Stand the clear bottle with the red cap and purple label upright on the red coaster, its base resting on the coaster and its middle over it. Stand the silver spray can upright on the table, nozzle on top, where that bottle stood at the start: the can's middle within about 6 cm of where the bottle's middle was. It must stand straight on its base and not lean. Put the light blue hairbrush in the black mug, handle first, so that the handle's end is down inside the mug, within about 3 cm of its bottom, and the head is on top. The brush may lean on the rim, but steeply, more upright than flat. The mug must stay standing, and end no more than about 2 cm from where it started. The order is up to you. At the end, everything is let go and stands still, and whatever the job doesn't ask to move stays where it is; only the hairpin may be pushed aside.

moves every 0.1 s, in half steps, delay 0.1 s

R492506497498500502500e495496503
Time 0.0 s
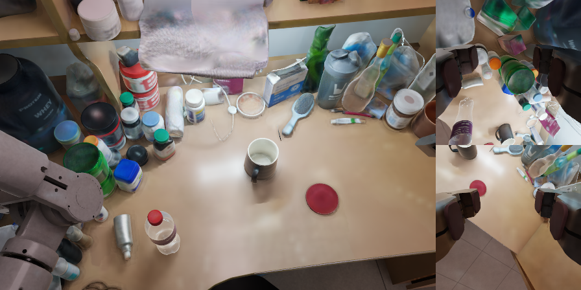C562 R610647337493594535569479569101e689562265 L393687326497596528487472595102e439649301

R470524487489502504500e484486516 L504498499
R444542480479508507500e465470535 L504498499
R423562473471514508500e444458552
R408578468466520509500e428454564
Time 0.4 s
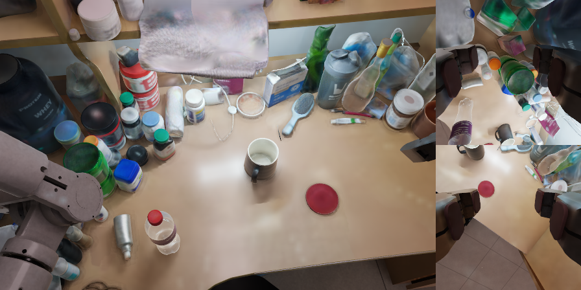C562 R602652335491596526573489568101e684558270 L393687326496596528487472595102e439649301

R397592471462528511500e410454574
R394604480460538508500e391456583
R402618496463548505500e373464591
R411630517467558501500e361476593
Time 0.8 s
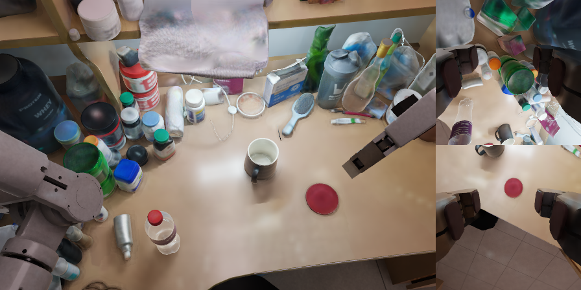C562 R579671331486599503587511547101e664549285 L393687326496596528487472595102e439649301

R429642546474564496500e349492591
R450652576485566490500e340508586
R479656604496568485500e337522575
R501652628508564485500e341536564
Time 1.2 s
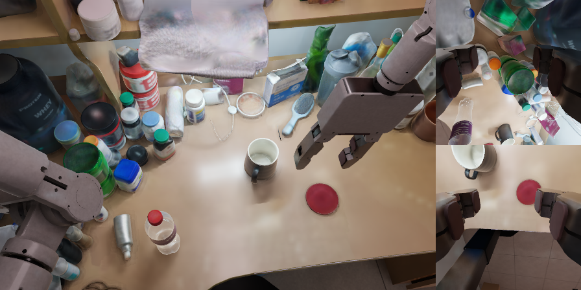C562 R565700345487599496599513499101e633548303 L393687326496596528487472595102e439649301

R523636647518560485500e347546548
R534612655525552483500e359554536
R538584653528542486500e373558526
R533560650532534489500e387556514
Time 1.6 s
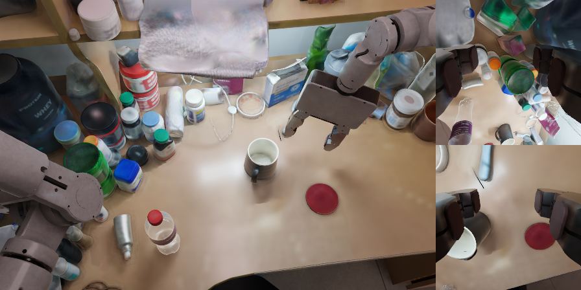C562 R568725378498599515590508458101e602557312 L393687326496596528487472595102e439649301

R527536635532526491500e406552506
R514518611527518494500e425544501
R506508580521512497500e446534498
R504504543512508498500e470520500
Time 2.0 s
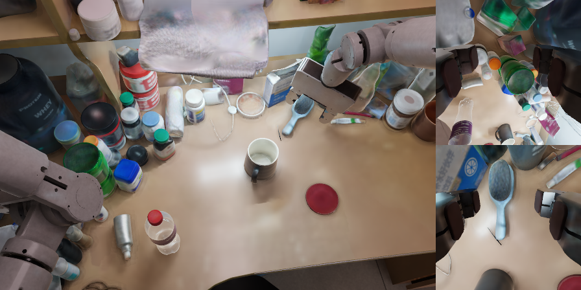C562 R572731403507594534582514445101e584566314 L393687326496596528487472595102e439649301

R502504512e488510500
R502506500
R502504498
R503504496
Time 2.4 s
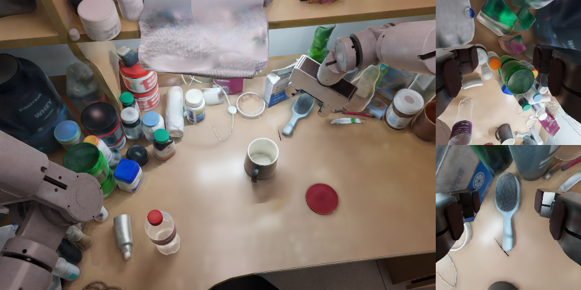C562 R572730410509592539581516443101e580568313 L393687326496596528487472595102e439649301

R503504496
R503504496
R502504498
R502508502
R501512504
R503518507498500500487
R505524509498500500487
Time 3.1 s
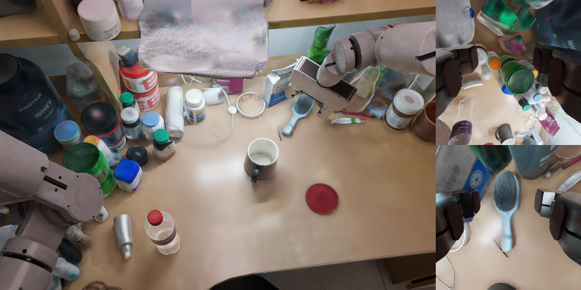C562 R572733410509592539581516443092e580570314 L393687326496596528487472595102e439649301

R506526511500500500496
R506526511500500500493
R505524509500500500506e513518520
R503522508e514516518
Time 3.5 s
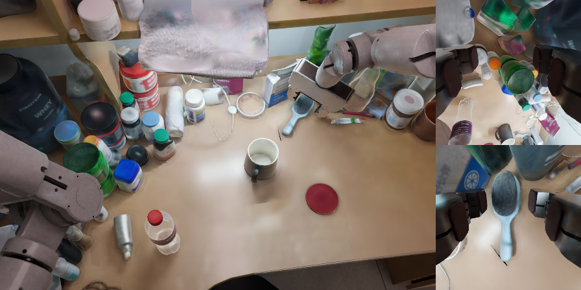C562 R574737412509592539581516443081e581574318 L393687326496596528487472595102e439649301

R499520506
R501518504
R502510500500500502491
R500504498500500502491
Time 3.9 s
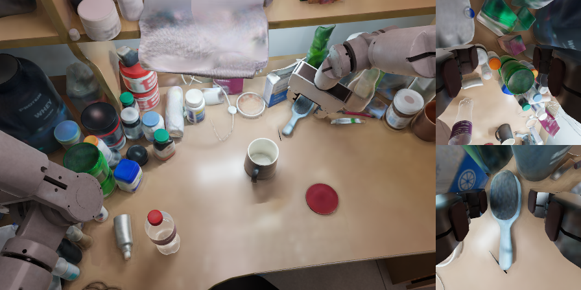C562 R574741414509592539581516443073e583577320 L393687326496596528487472595102e439649301

R498502498500500500496
R498502498500500500493
R498502500
R500502498500500500494
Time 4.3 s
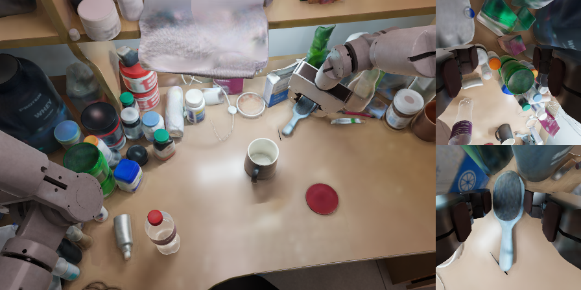C562 R574741414509592539581517443065e583577321 L393687326496596528487472595102e439649301

R499502494500502500490
R497502490
R494500485500504500500
R495500481500506500500
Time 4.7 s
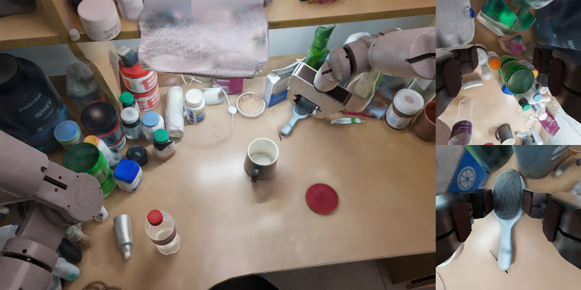C562 R573742412509592539580517442056e582577320 L393687326496596528487472595102e439649301

R495500479498506500500
R495500479498508500500
R499500478498514502500
R504500474495518505500e508496501
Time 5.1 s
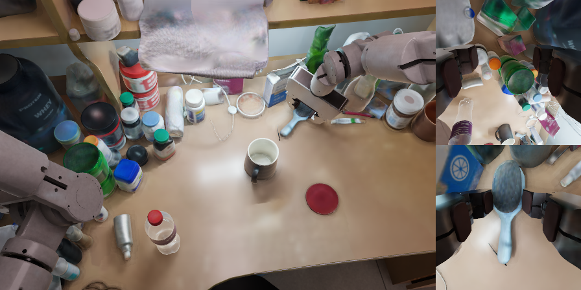C562 R572742409511592538577516438056e579576318 L393687326496596528487472595102e439649301

R506500475493520507500e519494507
R506502475491520507500
R508502475491520509500
R510500475492520511500
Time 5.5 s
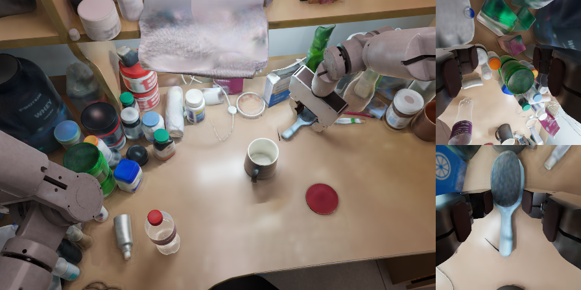C562 R573742402512595530565515426056e581575318 L393687326496596528487472595102e439649301

R512500475492522513506
R512502473490522515506e554488518
R512502473489522517500e562490519
R512500475491522517500
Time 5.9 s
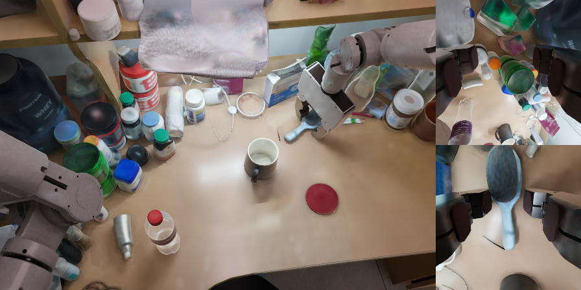C562 R576742396506597522551516415062e589573321 L393687326496596528487472595102e439649301

R512500475489520517500
R512502475489520519500
R511502477489520519500
R511502477489520517500
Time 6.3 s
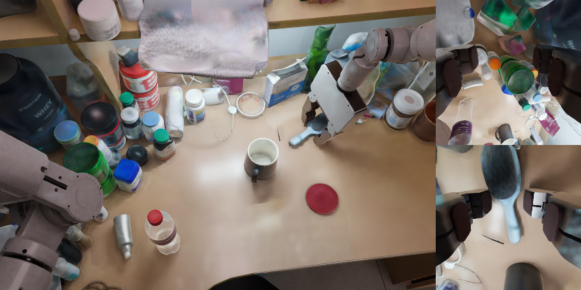C562 R578742391496599515536515408062e602572324 L393687326496596528487472595102e439649301

R508502485494514513500
R506502485494512511500
R505500481492514513500
R507500483492514513500
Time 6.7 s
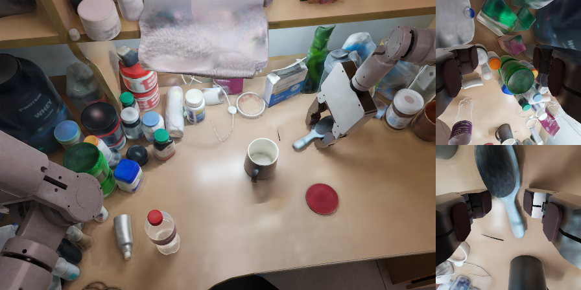C562 R579743388489599511525514404062e612572325 L393687326496596528487472595102e439649301

R503502490495508509500
R503502490495508509500
R502502486494510511500
R504500488494510511500
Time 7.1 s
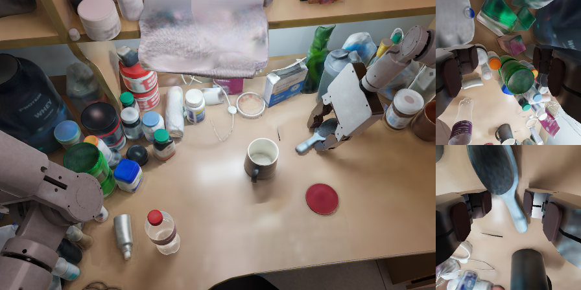C562 R580743385480598507516510402062e621573326 L393687326496596528487472595102e439649301

R504500488493508509500
R503502490495508507500
R501502492497508508500
R501500490495506507500
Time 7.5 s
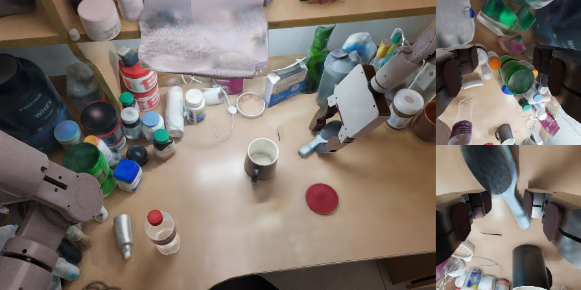C562 R580743383474597504510507401062e628574327 L393687326496596528487472595102e439649301

R501500492495506507500
R503502494497506506500
R503502494497506506500
R501502492495504503500
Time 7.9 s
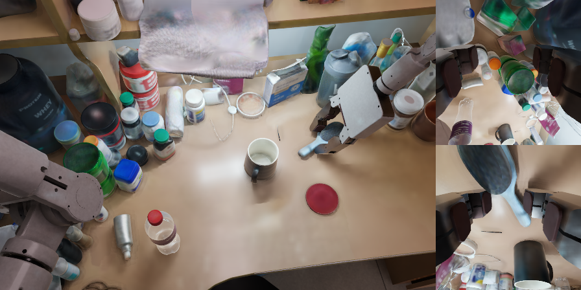C562 R580743382470595503505505400062e633576327 L393687326496596528487472595102e439649301

R501502494497504504500
R501502494497504504500
R503500492497504506500
R503500494
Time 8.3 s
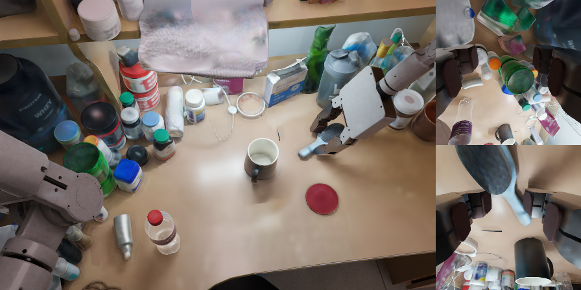C562 R580743381467594502503503400062e635577327 L393687326496596528487472595102e439649301

R503500496495506505512
R501498494493510509512
R502498498495506505512
R502496502500502502508
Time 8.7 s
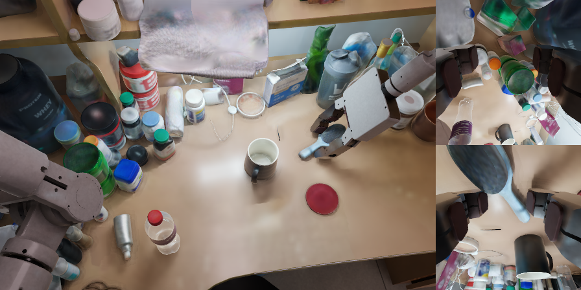C562 R580742379462593500498499400076e639578327 L393687326496596528487472595102e439649301

hold
hold
hold
hold
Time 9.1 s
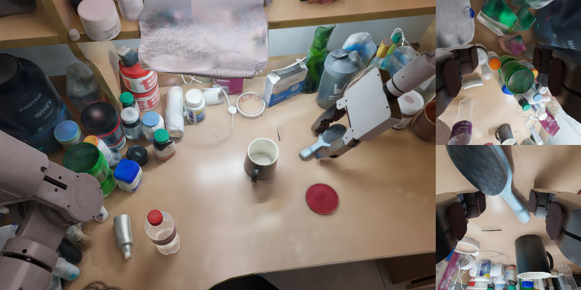C562 R581742379462593500498499400082e640578327 L393687326496596528487472595102e439649301

R502494500500496498500
R502488500503494494500
R504480503505490491500
R504474501506484489500
R507476505506482489500
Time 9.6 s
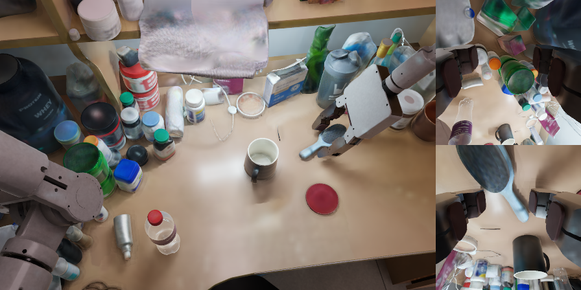C562 R581739379467594500504502400082e636575326 L393687326496596528487472595102e439649301

R511480508506482487500
R516488513508480485500
R518494513508480485500
R513496508503486490500
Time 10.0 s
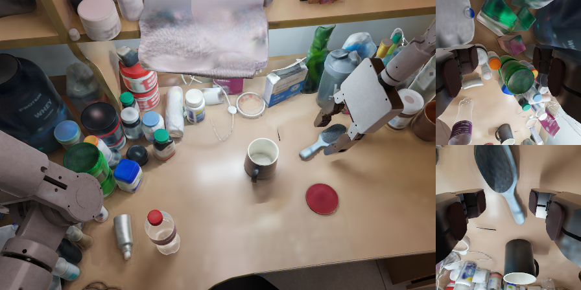C562 R584736381476597501518505402082e629571324 L393687326496596528487472595102e439649301

R511496510503486490500
R515498510506486489500
R513496510506486489500
R507498505503490494500
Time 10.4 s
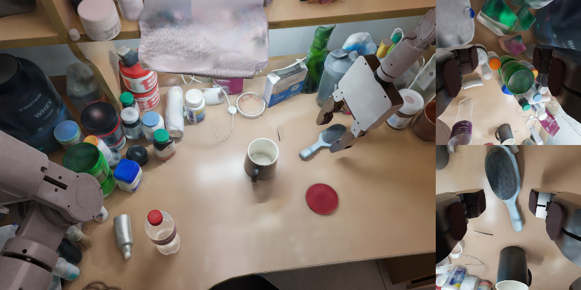C562 R587736382483598501527506404082e624569324 L393687326496596528487472595102e439649301

R507498505503492494500
R509498505503490492500
R509498507505490493500
R509498505505492495500
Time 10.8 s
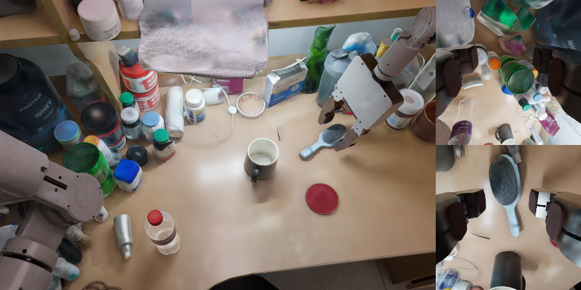C562 R589735384489599503536507407082e620568323 L393687326496596528487472595102e439649301

R508498503503492494500
R507498505503492494500
R505498505503492494500
R505498505501494496500
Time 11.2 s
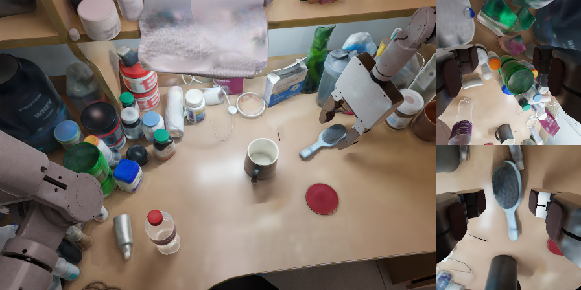C562 R591735385492600505541508409082e618567323 L393687326496596528487472595102e439649301

R506500503501494496500
R505500505503496496500
R504498503503496496500
R504500501501496496500
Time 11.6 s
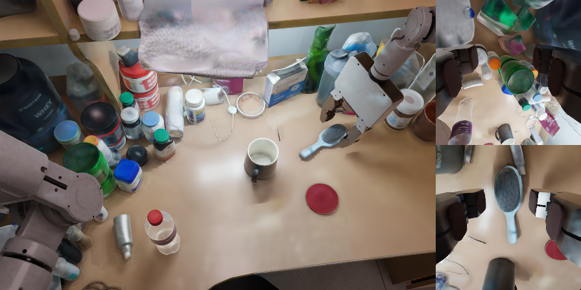C562 R592735386495600506545508411082e616567323 L393687326496596528487472595102e439649301

R504500503500496498500
R504500503502496498500
R504498503
R504498501500496498500
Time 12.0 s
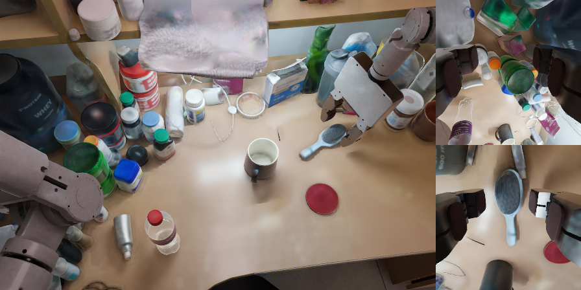C562 R593734386497600507548508413082e614567322 L393687326496596528487472595102e439649301

R504500503501494496500
R504500503503496496500
R504500503503496496500
R504498501
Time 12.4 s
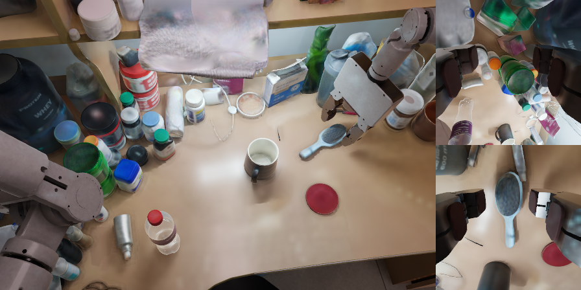C562 R594734387499600508551508414082e613566322 L393687326496596528487472595102e439649301

R504498503500496498500
hold
hold
hold
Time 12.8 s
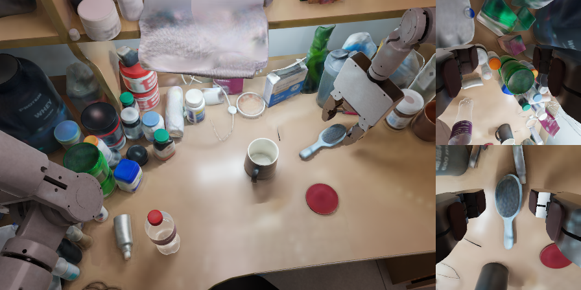C562 R594734387500600508553507415082e611566321 L393687326496596528487472595102e439649301

hold
R498504500503500492500
R496508499506500487500
R492512497509500479500
R494514497512500471500
R492514497511498469500
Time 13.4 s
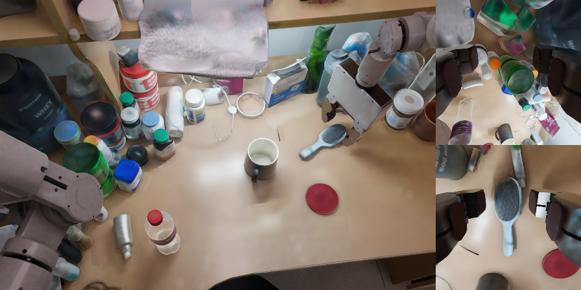C562 R594736387512598514552505415082e598567319 L393687326496596528487472595102e439649301

R490514497511498469500
R496516499509498479500
R500518502506498487500
R506518503501500494492
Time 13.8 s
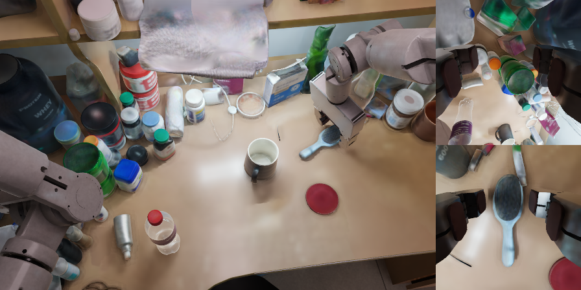C562 R593739387529593521553502415082e576572313 L393687326496596528487472595102e439649301

R505516505500500498492e514512518
R504512503e521504519
R498510498500500500495
R498506498500500500467
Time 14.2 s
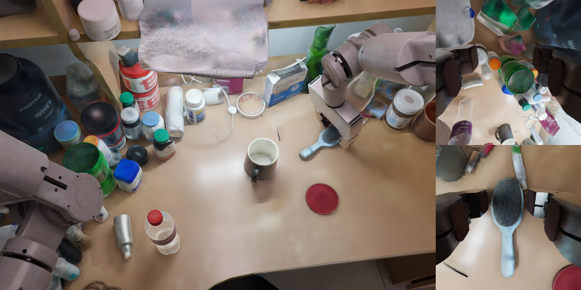C562 R594741388531593521553502415071e575575315 L393687326496596528487472595102e439649301

R498502500500500500475
hold
R500500500500500500507
hold
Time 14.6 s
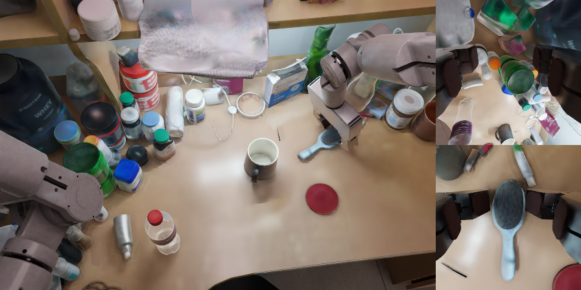C562 R594742388531593521553501415045e575575315 L393687326496596528487472595102e439649301

hold
R500500500500500500505
hold
hold
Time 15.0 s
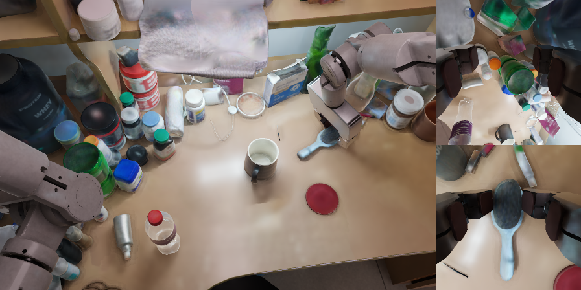C562 R594742388531593522553502415043e575575315 L393687326496596528487472595102e439649301

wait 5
R500496500
R500494500
R500486500e518488505
R498482500e522484503
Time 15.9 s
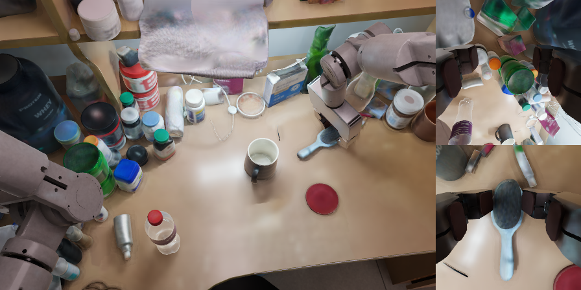C562 R594741388531593521553501415043e576575315 L393687326496596528487472595102e439649301

R496480499
R494478499
R496476499
R496476497
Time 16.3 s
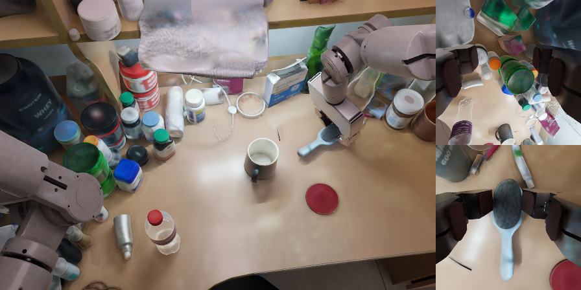C562 R593737388531593522553502415043e578572314 L393687326496596528487472595102e439649301

R496476499
R496478499e518484499
R496482499e520486501
R494486497
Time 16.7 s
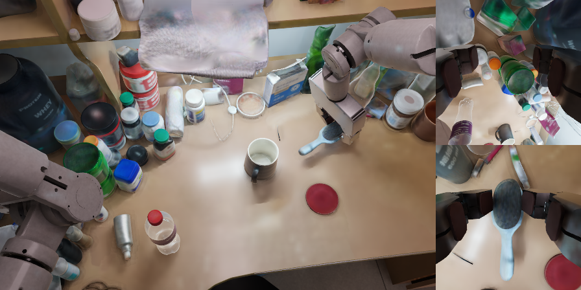C562 R593733386532592521553501416043e580569313 L393687326496596528487472595102e439649301

R498492500
hold
hold
hold
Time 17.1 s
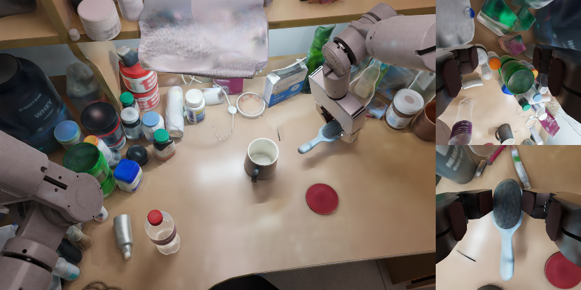C562 R592731387531593522553502415043e581567313 L393687326496596528487472595102e439649301

R503500505e506498503
R514498514504496501500e516494502
R526496526508490501500e526486502
R534496533510488501500e536482503
R533494535512484504500e546478503
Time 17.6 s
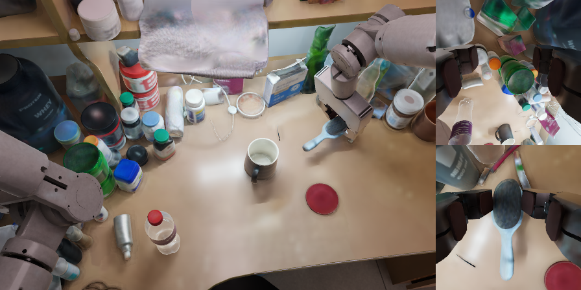C562 R596731391530592527557505418043e585565313 L393687326496596528487472595102e439649301

R523494534513478508500e555472500
R508492527514476512500e563470497
R486492514514472516500e567470496
R458490498511468520500e572472494
